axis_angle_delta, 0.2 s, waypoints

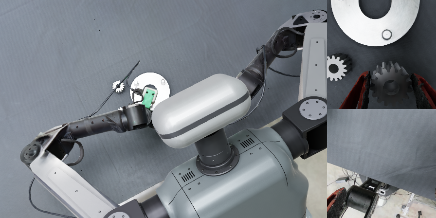R 152 -142 115, -6 27 -96, 19 -94 -28, 92. L 285 55 74, 17 -19 -97, -75 -66 0, 42. Camera 19 142 1368, 20 -11 -97, -50 -87 0

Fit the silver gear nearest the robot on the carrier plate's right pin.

right gripper: 9.2
left position: 0.1 -0.1 0.2; rotation: -0.76 -0.34 -0.56 0.4; gripper: 0.0
